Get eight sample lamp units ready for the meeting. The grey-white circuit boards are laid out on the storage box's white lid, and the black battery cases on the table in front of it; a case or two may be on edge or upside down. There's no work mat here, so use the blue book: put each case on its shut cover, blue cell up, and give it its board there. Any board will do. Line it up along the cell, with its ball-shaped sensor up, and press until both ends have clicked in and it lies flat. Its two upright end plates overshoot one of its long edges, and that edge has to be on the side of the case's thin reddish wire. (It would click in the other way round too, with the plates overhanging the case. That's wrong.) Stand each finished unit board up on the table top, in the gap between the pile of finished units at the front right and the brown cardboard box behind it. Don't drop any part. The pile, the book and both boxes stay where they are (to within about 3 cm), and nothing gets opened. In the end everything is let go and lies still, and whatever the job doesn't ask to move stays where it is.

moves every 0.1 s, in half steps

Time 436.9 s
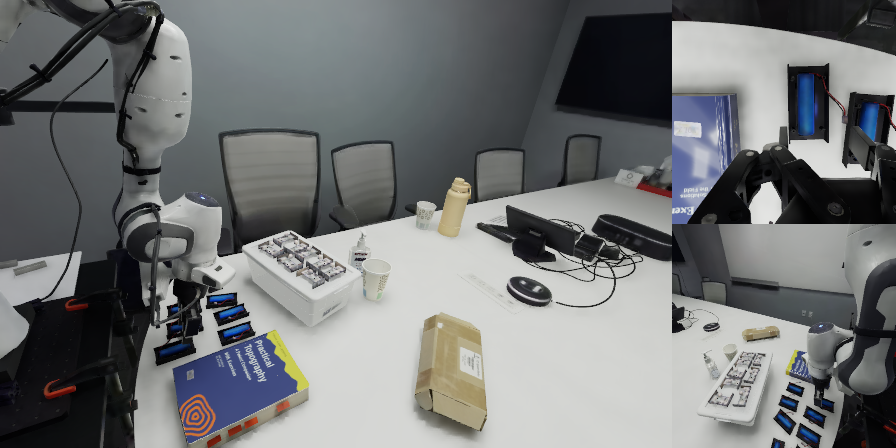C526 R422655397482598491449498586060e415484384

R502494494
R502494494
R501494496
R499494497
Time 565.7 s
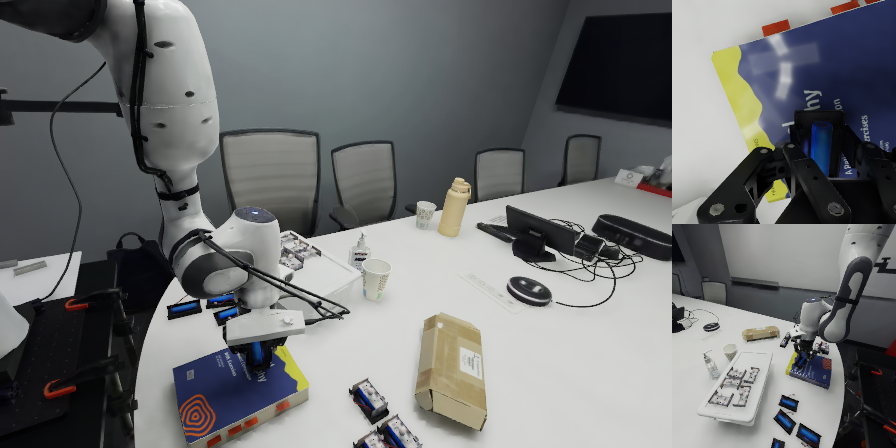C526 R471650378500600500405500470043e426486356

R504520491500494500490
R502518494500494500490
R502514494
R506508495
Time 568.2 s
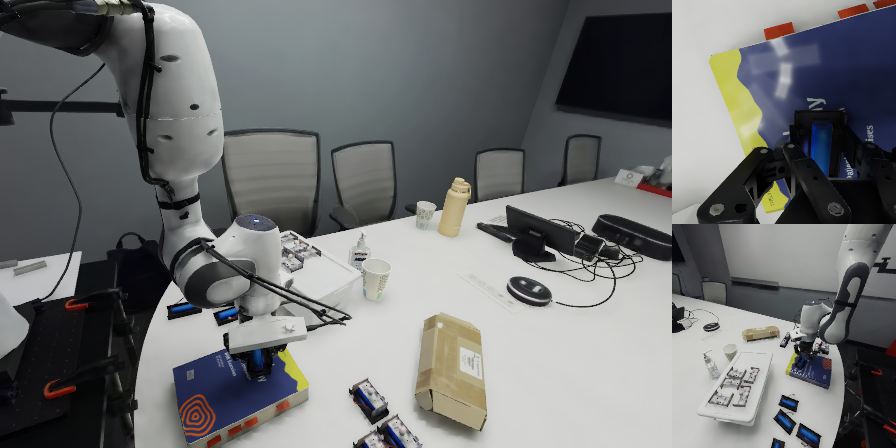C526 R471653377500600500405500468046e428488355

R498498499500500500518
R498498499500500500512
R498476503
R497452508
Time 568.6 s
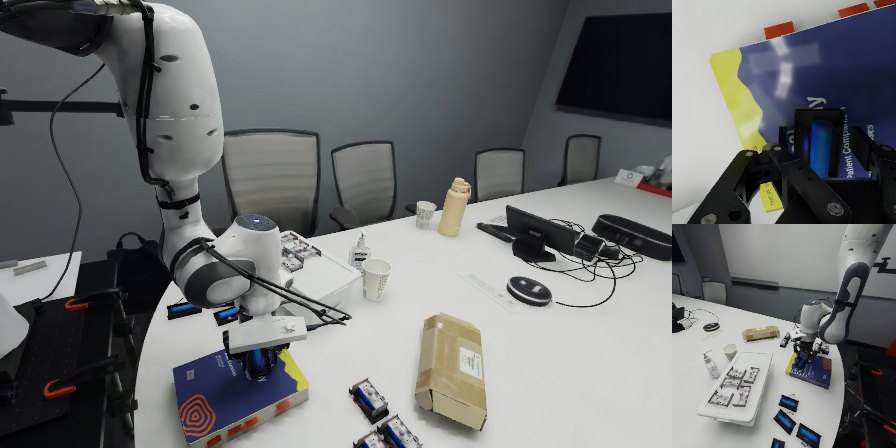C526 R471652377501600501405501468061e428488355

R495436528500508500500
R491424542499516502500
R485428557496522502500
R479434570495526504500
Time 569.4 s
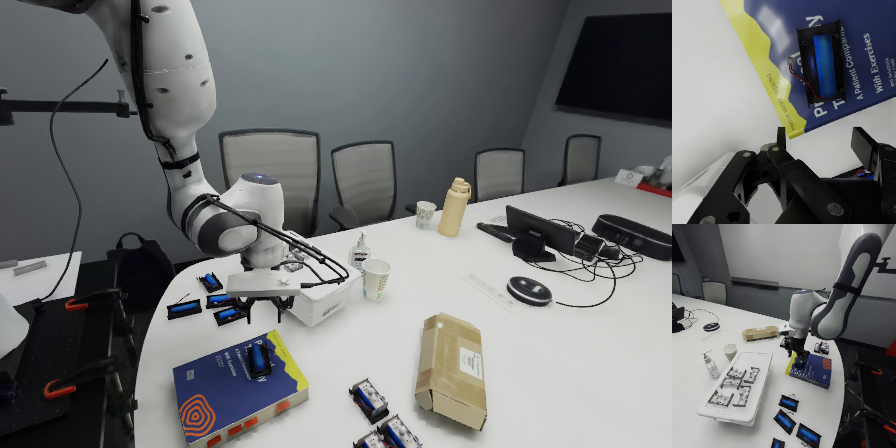C526 R470639397501600501401502487068e420479361

R482462582498530503516
R487462583498532503507
R488462584496532502500
R490464585496532502500
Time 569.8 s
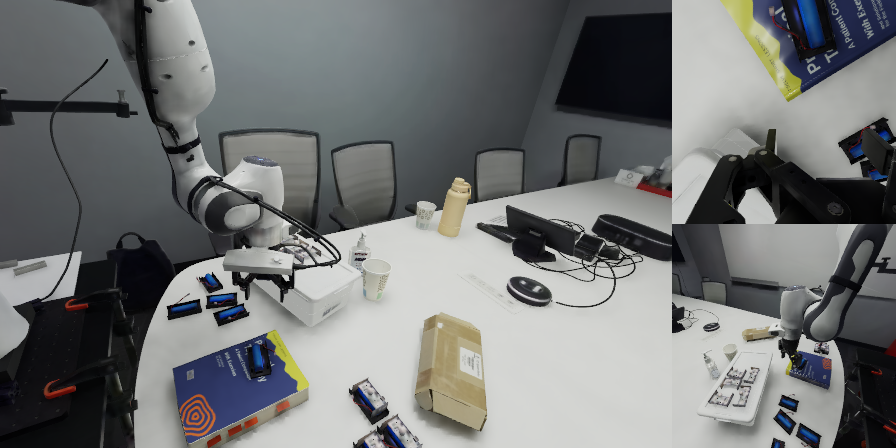C526 R468634410502600502400501502079e416477367

R489464587496532502500
R489464587496530502500
R489464587497530505500
R490464585497532505500
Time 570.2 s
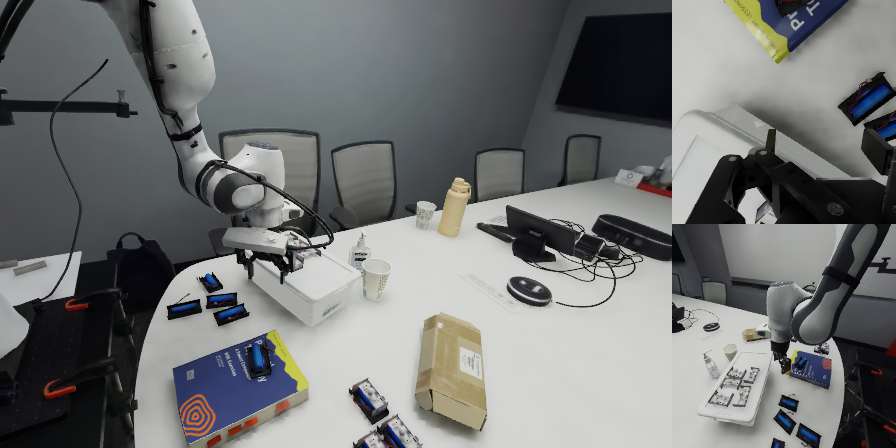C526 R467630424502600501401501516079e413476373

R490464585498532503500
R488466589498532503500
R487466590498530503500
R487466590497530505500
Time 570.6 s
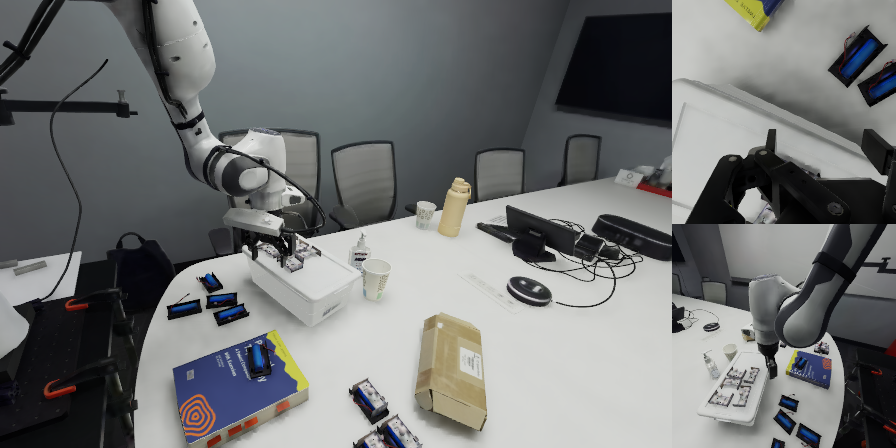C526 R466625437502600501405501531079e410476378

R488468589497532505500
R489470590498532503500
R489474590498532503500
R489480590496530502500
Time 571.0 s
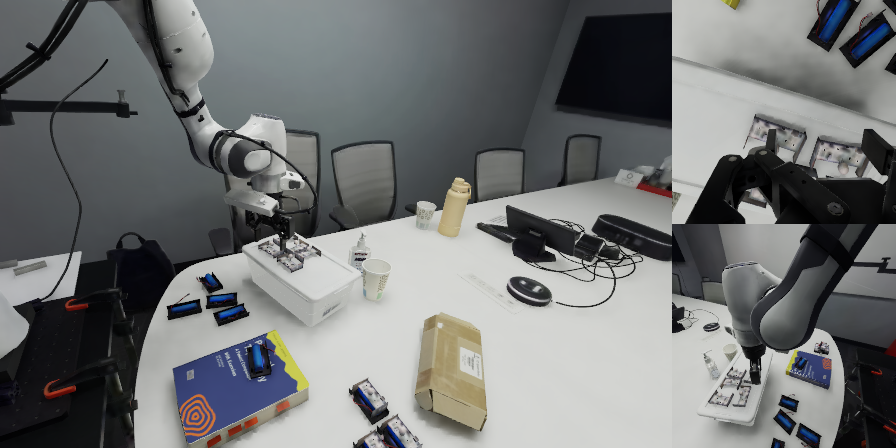C526 R464620450502600501410501544079e407476383

R491488588497530505500
R492496582497526505500
R493502570497524505500
R496516555497518505500
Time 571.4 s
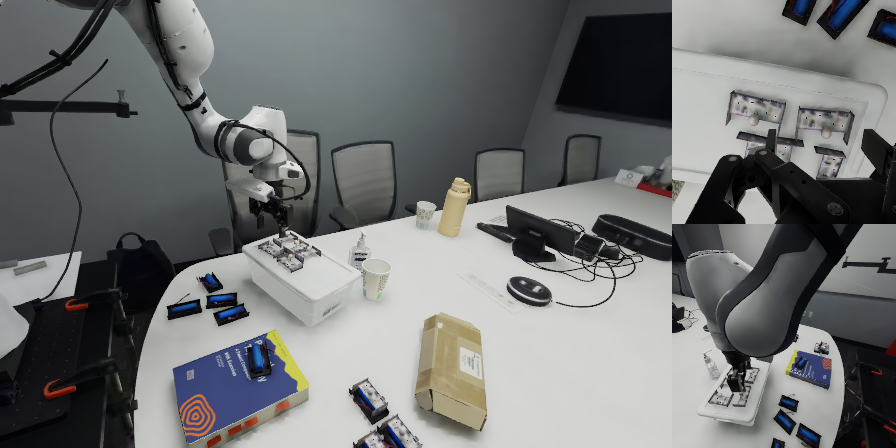C526 R463617461502600501416501555079e406478387

R497524544497516505500
R496530534497512505500
R495530528497510505500
R495528525498508503500
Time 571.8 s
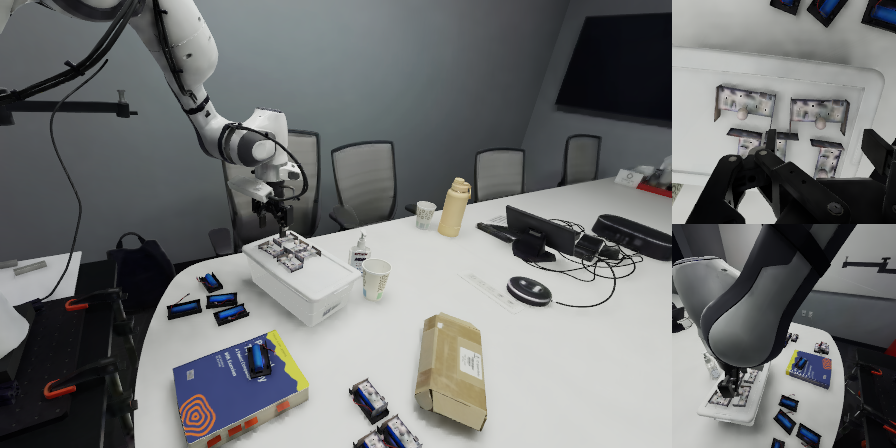C526 R463619465502600501419501559079e407481391

R494522523498508503500
R495522518498506503500
R495524514
R495524511
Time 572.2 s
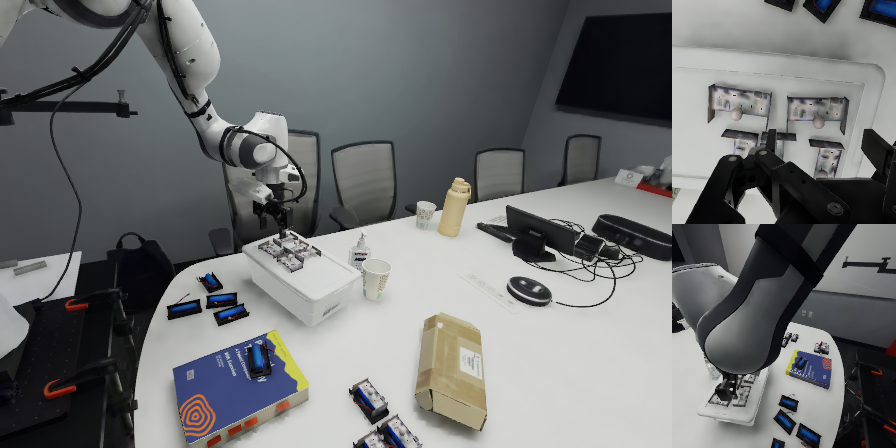C526 R463622466502600500421501561079e407483392

R496520509
R495514511
R495510511
R495508511
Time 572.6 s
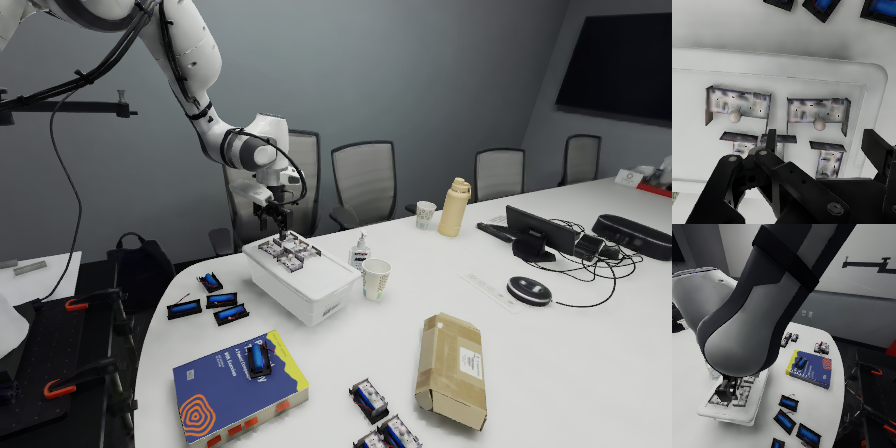C526 R463623467501600500421501562079e407484393

R494508508
R497506505
R497504501
hold
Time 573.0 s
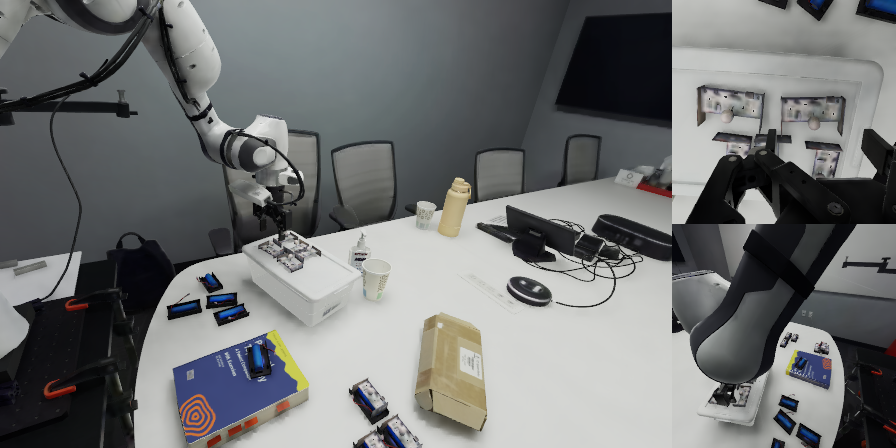C526 R462624468501600500422501562079e407485395

R501500496
R501498496
hold
hold
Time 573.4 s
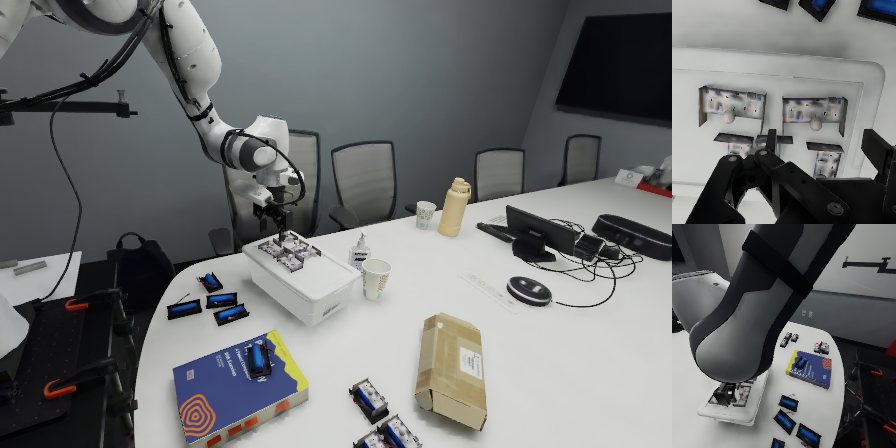C526 R462624468501600499422501562079e407485395

hold
hold
R501516506
R504532512
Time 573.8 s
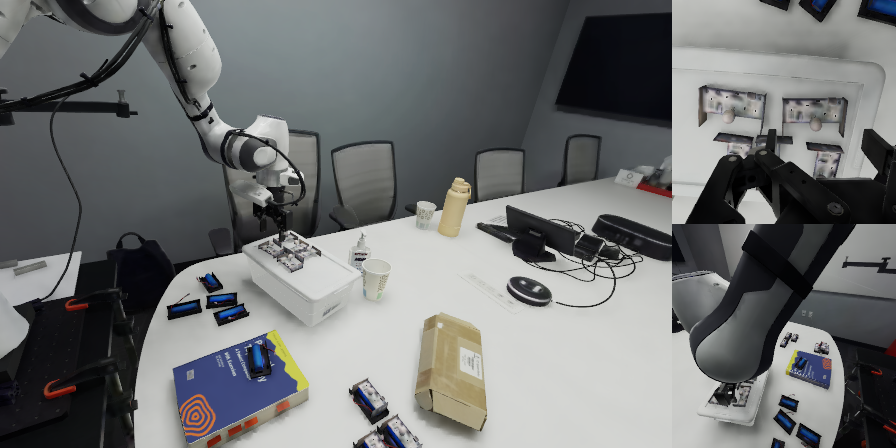C526 R462624468500600499421501562079e407485395

R503534514
R504542515
R503542514
R504538512
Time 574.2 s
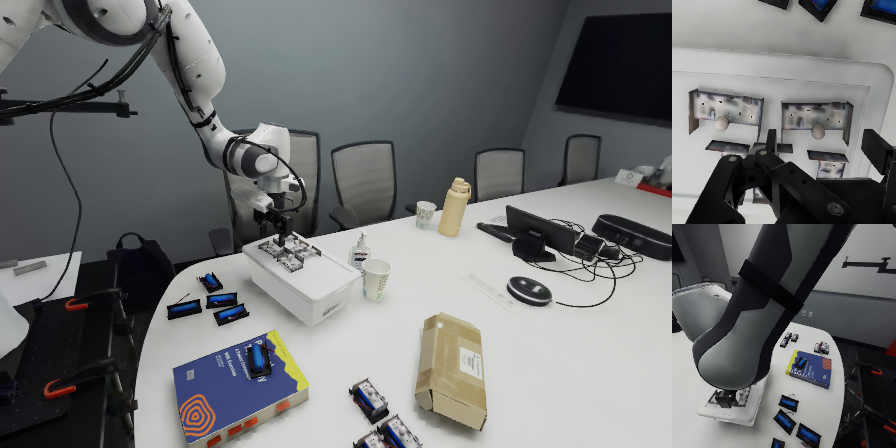C526 R462629468499600498421500562079e409488397

R504534512
R505530513
R507526512
R507522512
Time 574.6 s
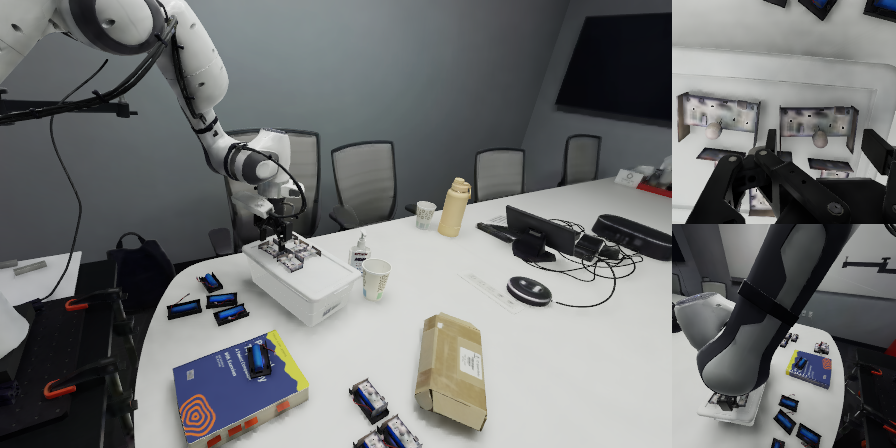C526 R462633468498600498421500562079e410491398

R506514509
R504508508
R502504504
R502502501
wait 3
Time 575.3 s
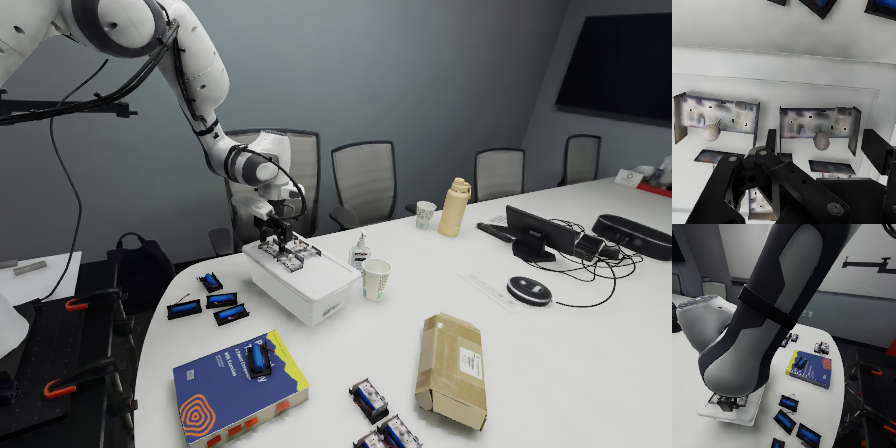C526 R462634468499600499421500562079e410492398

hold
hold
R497502498
hold
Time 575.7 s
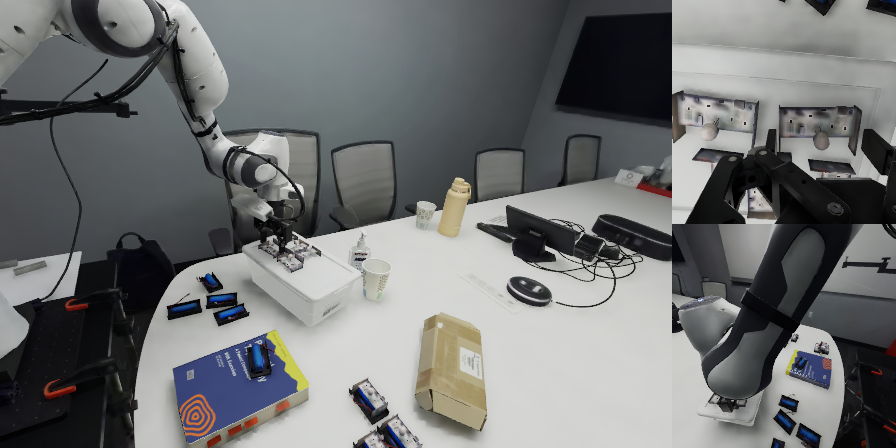C526 R462635469500600500421500562079e410492398

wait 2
R501496498
R501496498
R501496498
R501496498
R501496498500500500460
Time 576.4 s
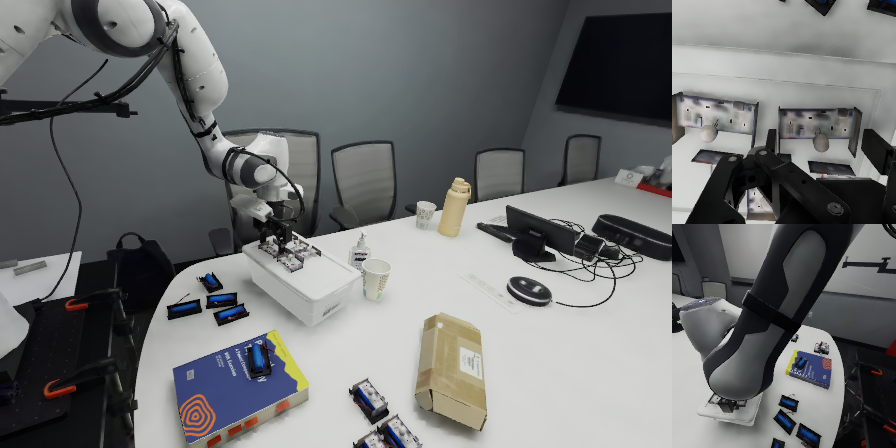C526 R462635468500600500421500561078e410492398

R501494498500500500460
R501494498500500500460
R498496499500500500460
R498476496499502502460
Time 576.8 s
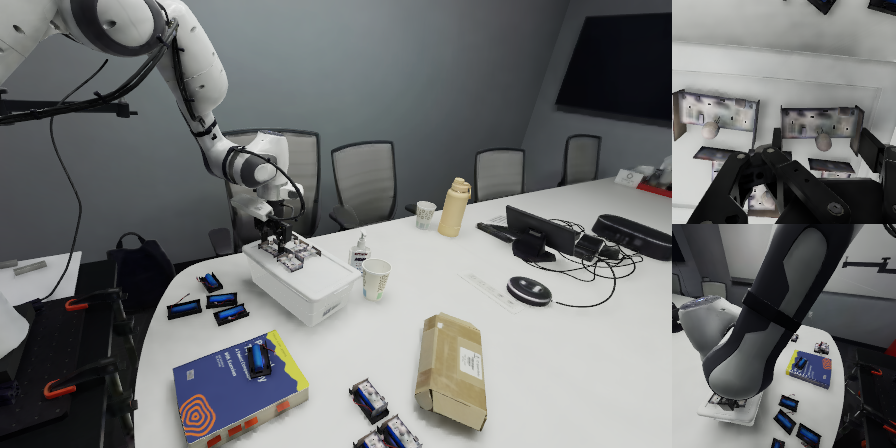C526 R462634469501600500421501561070e409491398

R496454495499502502460
R494436477499504502490
R491426457499506502490
R484438431498510503490
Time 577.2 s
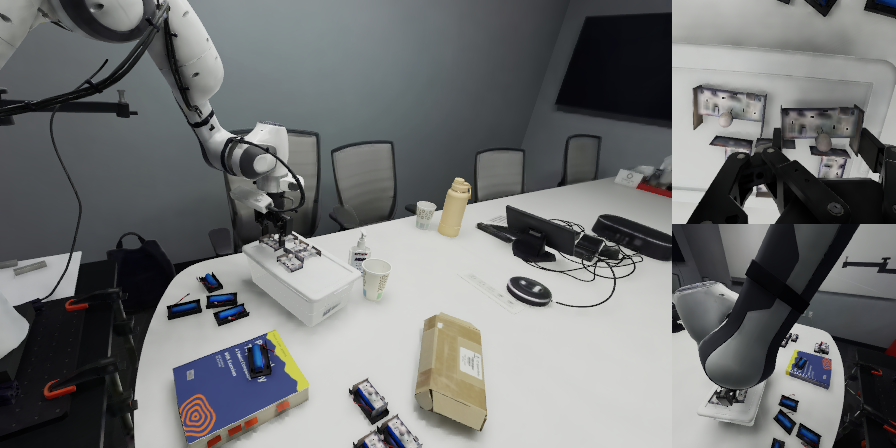C526 R463627467502600500422501562070e407486395

R479454413498514503490
R477476402499516504490
R476490401499518504490
R478502405502518504490
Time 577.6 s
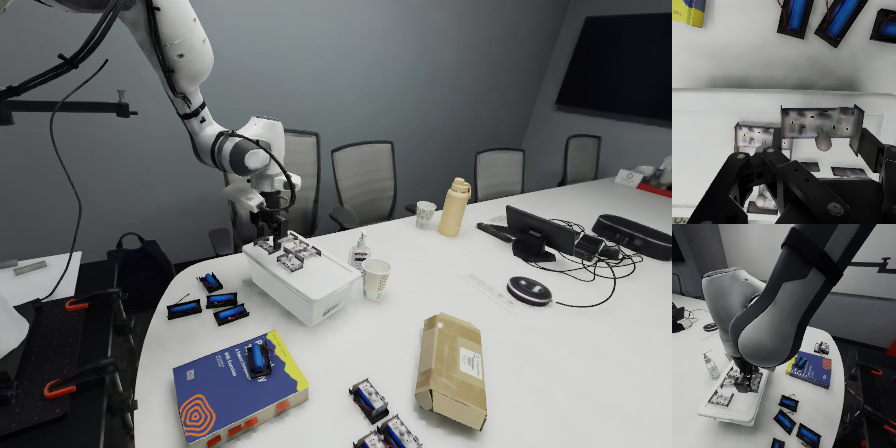C526 R461623453501600498426502567070e405478389

R477506409503518502490
R479508413503518502490
R481508414503518502490
R483506415503518502490
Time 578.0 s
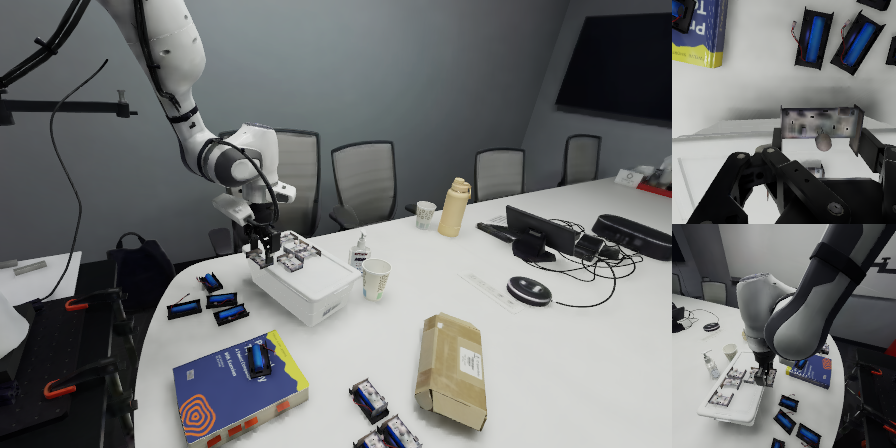C526 R459625439501600497431502572070e404475384

R487504416504520501490
R493504415504520501490
R496504417504520501490
R500506418504520501490
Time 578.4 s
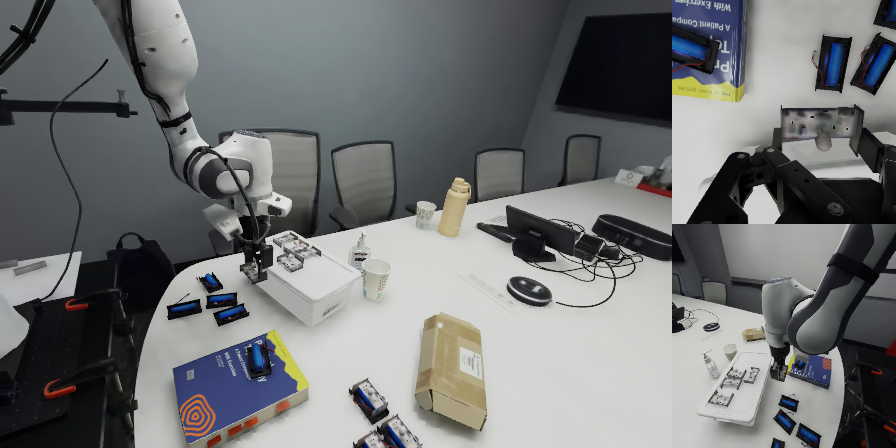C526 R458627425501600498437502578070e404472380

R503508417504520501490
R509508419504520501490
R514508420504520501490
R519508419504518501490
